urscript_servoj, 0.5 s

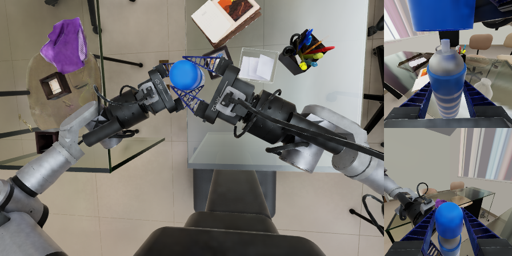R joints -24 -40 47 -121 -46 7 -101, 358 100 288, 45 89 5, 89 -45 2, 62. L joints -25 66 -60 -97 15 -32 63, 366 89 157, 43 -89 -13, -90 -42 -7, 65. Camera 306 -1 757, -13 17 -98, -3 -99 -16
servoj([-0.4276, -0.6895, 0.8161, -2.1062, -0.8054, 0.1284, -1.7607]) # right
rq_move(103) # right
servoj([-0.4427, 1.1487, -1.0396, -1.6867, 0.2656, -0.5650, 1.0991]) # left
rq_move(95) # left

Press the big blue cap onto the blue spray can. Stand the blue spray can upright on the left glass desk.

servoj([-0.4496, -0.7000, 0.8724, -2.0499, -0.8122, 0.0549, -1.7722]) # right
rq_move(204) # right
servoj([-0.4425, 1.1497, -1.0397, -1.6875, 0.2651, -0.5636, 1.0994]) # left
rq_move(196) # left
